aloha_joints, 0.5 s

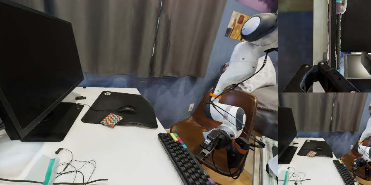R joints -44 52 9 -145 66 106 -104, 259 125 29, 21 98 -4, 0 4 100, 62. Camera 214 593 398, 62 -70 -36, -71 -69 12
[-0.770, 0.910, 0.163, -2.529, 1.157, 1.846, -1.806, 0.70]

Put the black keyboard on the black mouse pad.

[-0.754, 0.920, 0.157, -2.525, 1.166, 1.865, -1.800, 0.71]
